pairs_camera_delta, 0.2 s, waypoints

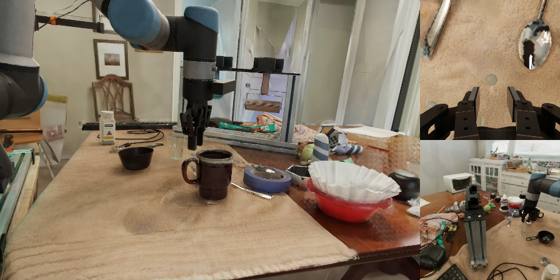R -36 2 669, -7 94 33, -39 28 -88, 31. Camera 245, 5 -97 -24

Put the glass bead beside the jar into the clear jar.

position x=-3 y=+47 z=+18 rotation rx=+0.1 ry=+0.2 rz=+0.2 grip=+1
